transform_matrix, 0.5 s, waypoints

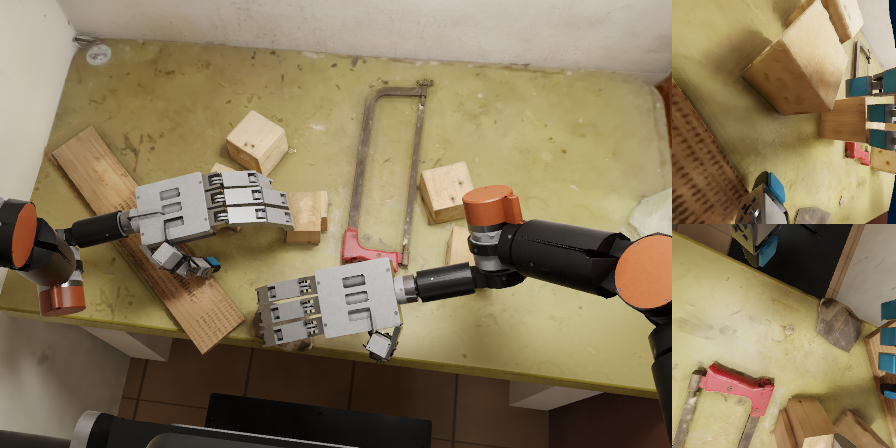R 290 -43 75, 16 -11 -98, -31 -95 5, 141, tips -101 -34 150, -164 -200 127, -134 -218 125, -105 -236 123. L 421 178 54, 13 -24 -96, 73 -63 25, 116, tips -102 47 144, -149 193 134, -118 207 134, -70 191 140. Camera 62 -55 1167, 35 4 -93, 12 -99 0
right matrix: 0.936 -0.312 0.162 0.290 -0.297 -0.949 -0.110 -0.043 0.188 0.055 -0.981 0.075; gripper: 0.141; thumb: -0.101 -0.034 0.150; index: -0.164 -0.200 0.127; middle: -0.134 -0.218 0.125; ring: -0.105 -0.236 0.123
left matrix: 0.670 0.731 0.127 0.421 0.737 -0.634 -0.235 0.178 -0.091 0.252 -0.963 0.054; gripper: 0.116; thumb: -0.102 0.047 0.144; index: -0.149 0.193 0.134; middle: -0.118 0.207 0.134; ring: -0.070 0.191 0.140

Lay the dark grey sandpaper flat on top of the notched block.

right matrix: 0.935 -0.313 0.170 0.312 -0.299 -0.949 -0.102 -0.035 0.193 0.045 -0.980 0.062; gripper: 0.136; thumb: -0.102 -0.034 0.150; index: -0.162 -0.198 0.129; middle: -0.132 -0.215 0.127; ring: -0.102 -0.231 0.126
left matrix: 0.670 0.731 0.129 0.421 0.737 -0.634 -0.235 0.178 -0.090 0.252 -0.963 0.054; gripper: 0.114; thumb: -0.102 0.048 0.144; middle: -0.118 0.208 0.134
